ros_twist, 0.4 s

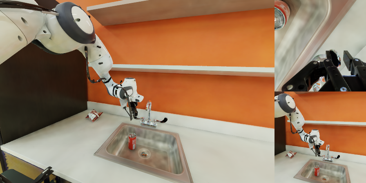R 714 -131 81, 28 -8 -96, 80 57 18, 30. Camera 18 -328 420, 95 26 -16, 27 -96 5

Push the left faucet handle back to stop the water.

twist: {linear: {x: 0.025, y: 0.006, z: 0.001}, angular: {x: 0.01, y: 0.02, z: -0.08}}
gripper: {position: 0.030}
